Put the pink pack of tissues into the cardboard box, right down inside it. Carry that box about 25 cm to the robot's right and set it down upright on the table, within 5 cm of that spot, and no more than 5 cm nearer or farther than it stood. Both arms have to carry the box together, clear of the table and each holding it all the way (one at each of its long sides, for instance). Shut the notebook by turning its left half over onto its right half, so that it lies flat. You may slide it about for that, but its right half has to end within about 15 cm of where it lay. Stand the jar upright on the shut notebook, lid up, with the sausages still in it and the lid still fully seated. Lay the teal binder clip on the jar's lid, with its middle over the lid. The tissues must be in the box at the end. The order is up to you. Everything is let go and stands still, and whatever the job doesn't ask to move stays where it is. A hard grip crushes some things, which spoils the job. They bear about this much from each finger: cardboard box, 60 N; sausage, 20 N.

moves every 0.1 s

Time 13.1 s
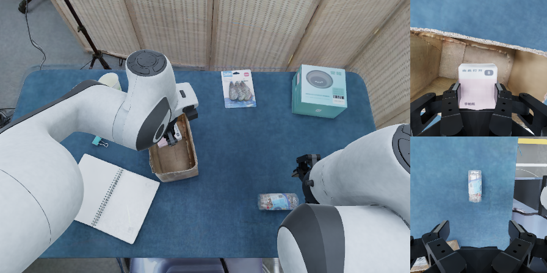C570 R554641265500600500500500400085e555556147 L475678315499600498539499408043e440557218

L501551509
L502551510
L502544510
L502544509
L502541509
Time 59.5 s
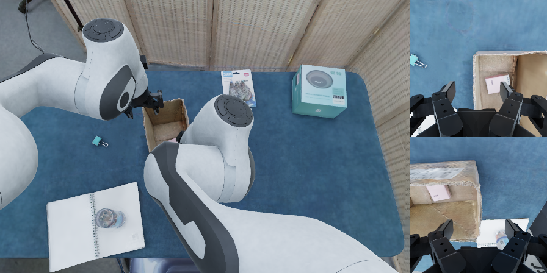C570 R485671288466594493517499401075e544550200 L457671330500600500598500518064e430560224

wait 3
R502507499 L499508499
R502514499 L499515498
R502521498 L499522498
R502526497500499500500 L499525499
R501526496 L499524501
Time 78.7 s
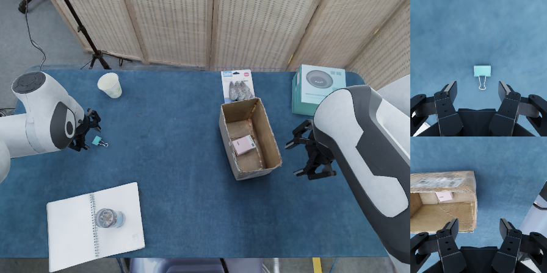C570 R559656290467594493519499402060e547548189 L407703321501600497541502591060e421567232

L496506511503500501500
L496506511503500501500
L496506511
L496506509
L498505507
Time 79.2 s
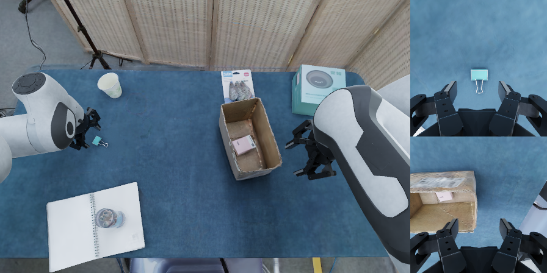C570 R559656290467594493519499402060e547548189 L406704323500600500541500591060e421567233

L499503504
L500501502
hold
L501498499
L501498499
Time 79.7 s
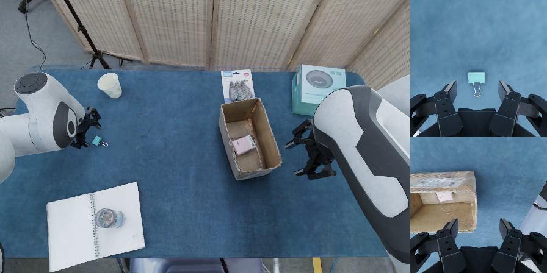C570 R559656290467594493519500402060e547548189 L406705324500600500541500591060e421568235

L501498498
L500498498
L500498498
L500498498
L500498498
L500498498
L500506498
L499513498500499500500
L499514498
L499518499
L500520499
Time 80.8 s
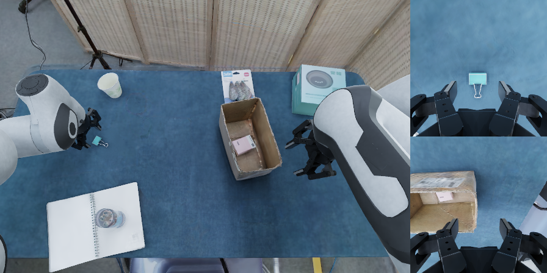C570 R559656290467594493519500402060e547548189 L406707323500600500540500591060e421569236

L500520500
L500519500
L500516501
L500514502
L500514502
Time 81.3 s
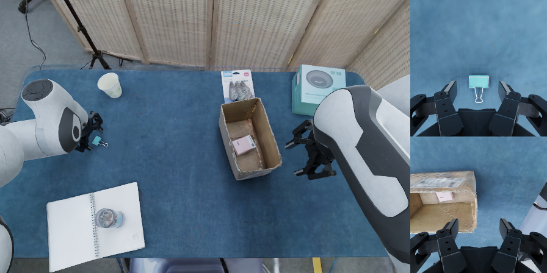C570 R559656290467594493519500402060e547548189 L406712323500600500540500592060e421571238

L500515502
L499514503
L499511503
L499509503
L500506504
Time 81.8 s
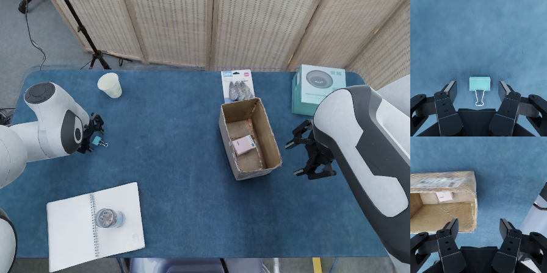C570 R559656290467594493519500402060e547548189 L406714323500600500540500592060e421573239

L500506504
L500506504
L500505504
L499504503
L499503502
hold
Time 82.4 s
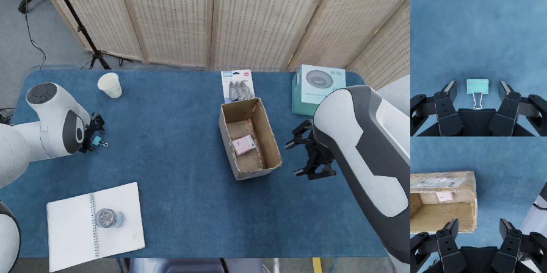C570 R559656290467594493519500402060e547548189 L406715324500600500540500592060e421574240

hold
hold
hold
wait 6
L501499499500499500460
L501499499500499500460
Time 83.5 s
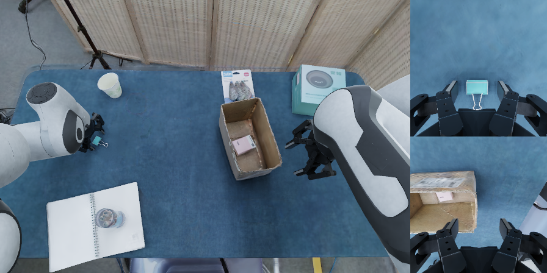C570 R559656290467594493519500402060e547548189 L406716324500600500540500592052e421574240

L501499499500499500460
L500499499500499500460
L500499499500499500461
L500499499500499500470
L500499499500500500471
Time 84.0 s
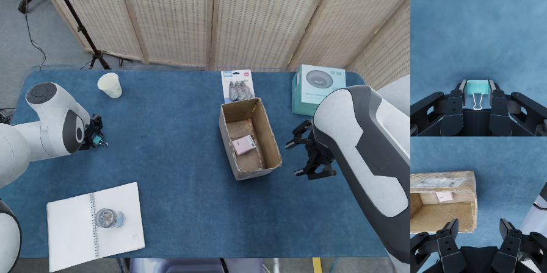C570 R559656290467594493519500402060e547548189 L406716324500600500540500592029e421573240

L500499499500500500471
L500499499500500500471
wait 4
L503488493
L505477487
L509465475
L512457465
L516453450
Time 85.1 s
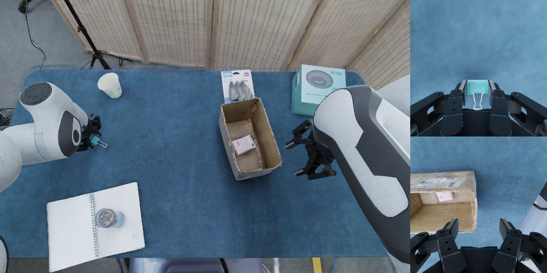C570 R559656290467594493519500402060e547548189 L408707320500600502541498591029e423567233

L520452439
L522452431
L523452427
L523452426
L522452425
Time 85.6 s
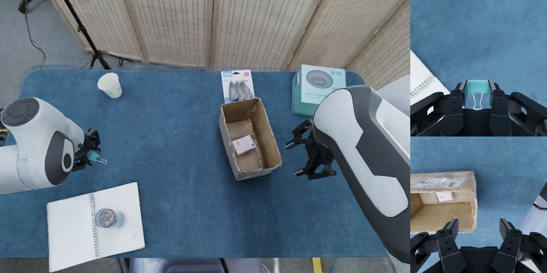C570 R559656290467594493519500402060e547548189 L416692300501600502540498592029e426554210

L521453426
L520453426
L517459432
L515464439
L512470446499500503490
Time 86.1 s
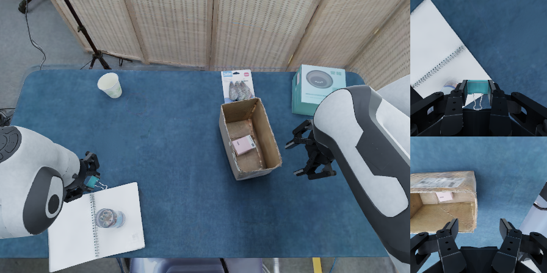C570 R559656290467594493519500402060e547548189 L424677278503600501540498592029e428548181

L510478451499500503490
L509485457499500503490
L507490463499499504490
L505493469499499503490
L504497475499499503490
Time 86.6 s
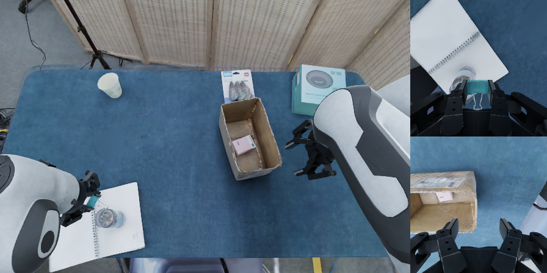C570 R559656290467594493519500402060e547548189 L429673265503600501540498592029e429550162

L503500479499500503490
L502501482498500503490
L502502484498499503490
L502502486498499503490
L502502487498499503490
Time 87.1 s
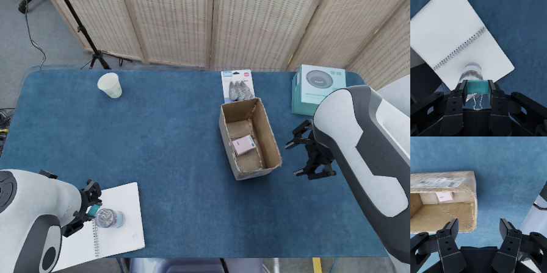C570 R559656290467594493519500402060e547548189 L430673260502600501540498592029e429552156

L502502487
L501501490
L500500492
L500499495
L500499496
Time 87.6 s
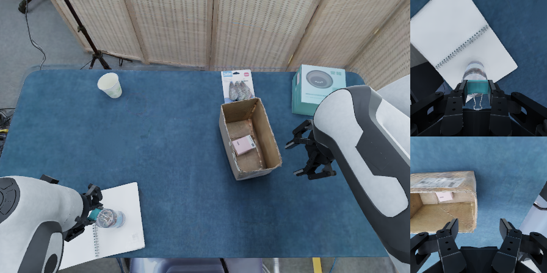C570 R559656290467594493519500402060e547548189 L430674258502600502540498592029e429552154

L500499497
L500499497
L499499497
L498499499
L498498500
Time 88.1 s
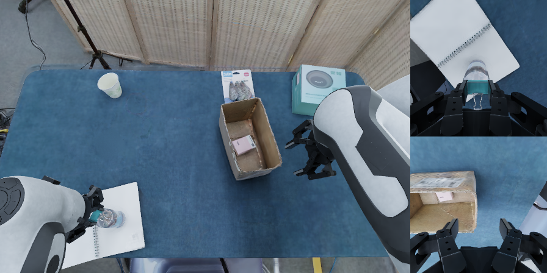C570 R559656290467594493519500402060e547548189 L431674257501600500539500592029e430552154

L497499501
L497499501
L498499502
L498499502
L498499502
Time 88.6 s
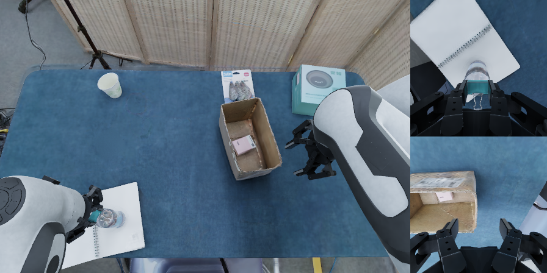C570 R559656290467594493519500402060e547548189 L431674257500600500540500592029e430552153

hold
hold
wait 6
L501506499
L502510498
L502510499
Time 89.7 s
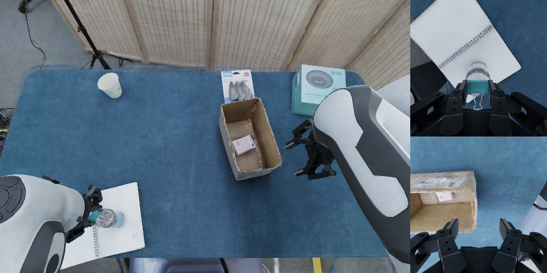C570 R559656290467594493519500402060e547548189 L430674256499600499539501592029e430552154

L502512499
L503512500
L503513501
L503513501503500499490
L503514501503500499490
